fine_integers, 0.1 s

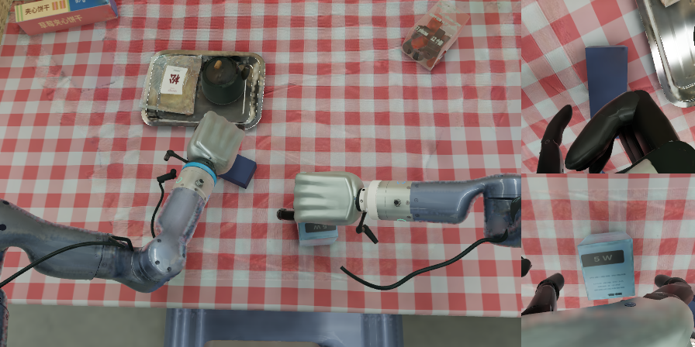R 314 -74 97, 1 0 -100, 1 100 0, 99, tips 1 73 139, -8 161 142, -16 91 88, -32 91 75, -50 89 66. L 429 108 65, 1 0 -100, 90 -43 1, 82, tips 13 78 131, 27 146 141, 27 87 81, 43 82 71, 59 85 60. Camera 135 -27 873, 31 7 -95, 3 -100 -6
31372,-7369,9679,179,31299,-16,9900,114,7298,13876,-845,16085,14182,-1613,9053,8828,-3217,9091,7457,-4988,8892,6616,42949,10758,6515,26507,16715,139,8176,1341,7759,13128,2683,14567,14127,2718,8744,8113,4310,8224,7105,5859,8508,6013

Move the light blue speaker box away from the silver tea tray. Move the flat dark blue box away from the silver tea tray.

31125,-7595,7420,184,31366,-30,9900,114,7298,13876,-845,16086,14182,-1613,9053,8828,-3217,9091,7457,-4988,8893,6616,42790,10748,4239,26571,16721,73,7939,1343,7752,13132,2682,14575,14126,2718,8744,8113,4310,8224,7104,5859,8508,6013
